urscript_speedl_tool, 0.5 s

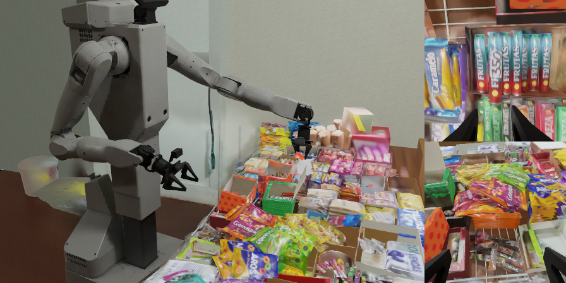R -84 706 1476, 84 35 -42, -45 3 -89, 90. L 421 782 1908, -8 97 -24, -93 2 36, 32. Base. Camera 933, 0 34 94, 100 0 0

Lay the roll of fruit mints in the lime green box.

speedl(in_tool([0.000, 0.000, 0.000, 0.00, 0.00, 0.00]), a=5) # right
rq_move(2) # right
speedl(in_tool([0.004, 0.006, 0.009, -0.01, 0.00, 0.01]), a=5) # left
rq_move(163) # left
set_base([0.000, 0.000, 0.000])
